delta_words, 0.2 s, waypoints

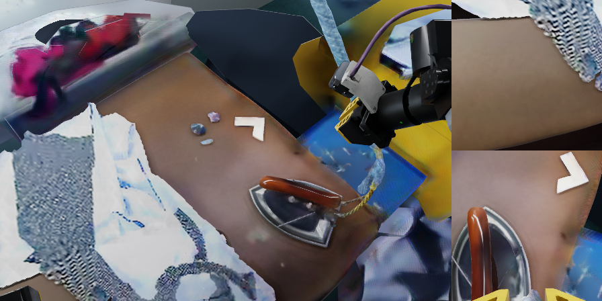R 202 539 433, -53 76 37, 48 -9 87, 13. L -282 499 101, -16 88 44, 93 -1 36, 93. Camera 805, 0 82 57, 100 0 0

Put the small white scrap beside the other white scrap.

R left 34 up 20 near 2 tipaway 5 cw 1 tipleft 1 close 13 L right 0
